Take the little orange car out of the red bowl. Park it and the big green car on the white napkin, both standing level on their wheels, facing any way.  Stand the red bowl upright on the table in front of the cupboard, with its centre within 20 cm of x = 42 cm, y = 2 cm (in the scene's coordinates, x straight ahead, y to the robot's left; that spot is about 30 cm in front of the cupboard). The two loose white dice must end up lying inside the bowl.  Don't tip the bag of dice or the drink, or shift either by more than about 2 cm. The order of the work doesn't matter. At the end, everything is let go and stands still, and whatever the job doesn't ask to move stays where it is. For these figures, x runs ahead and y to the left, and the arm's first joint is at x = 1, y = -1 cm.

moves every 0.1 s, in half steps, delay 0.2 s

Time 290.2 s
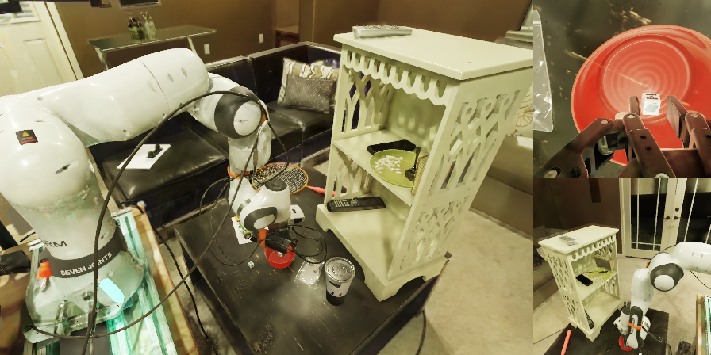C536 R512722430505600508412500547027e477556396

R440386468496524505500
R402406454493542507500
R358452441491562511508
R330490435488572511508
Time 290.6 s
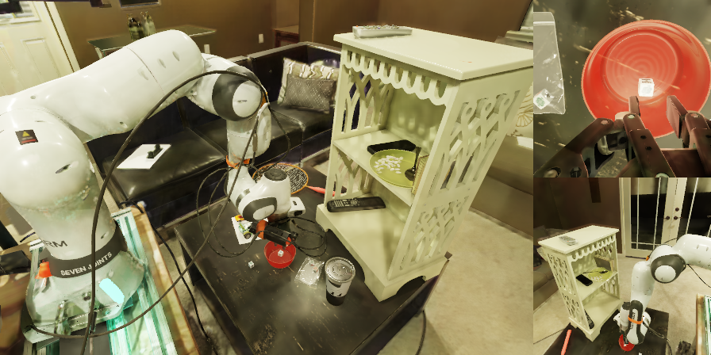C536 R506709427503600506419499558028e475547398

R351508443491562508506
R385514454492550506500
R437508470497532502500
R475502483498518501500
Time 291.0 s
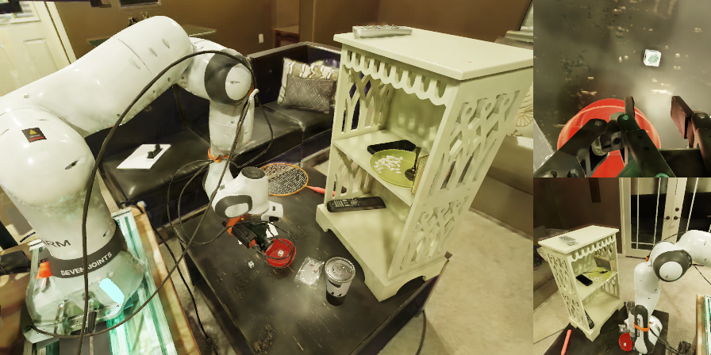C536 R485711420499600500439499579035e471543402

R492496491500510500500
R497494495502506499500
R498494497
R496494498
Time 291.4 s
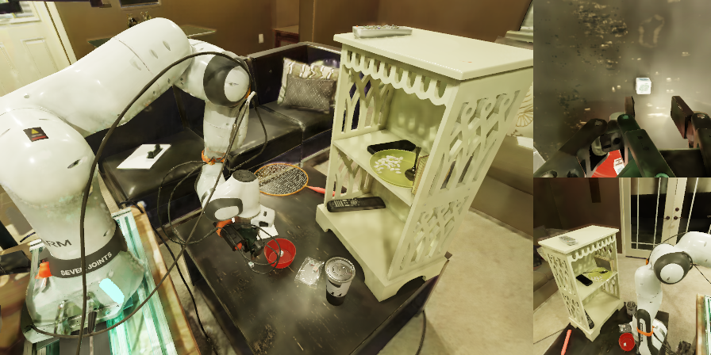C536 R484711418499600499443500582035e470544403

R493494497
R493496497
R496496498
hold
